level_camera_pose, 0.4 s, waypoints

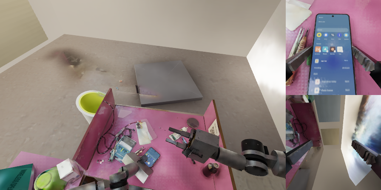R 103 498 248, -91 0 41, 2 -100 3, 78. L 11 825 252, 39 81 43, 74 0 -67, 76. Base. Camera 847, -1 73 68, 100 1 0
R526624312409500541502400503078 L503706313539581543574500433076 B500500500

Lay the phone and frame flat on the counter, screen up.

R526624312409501541501400504078 L503707313539581543574500433035
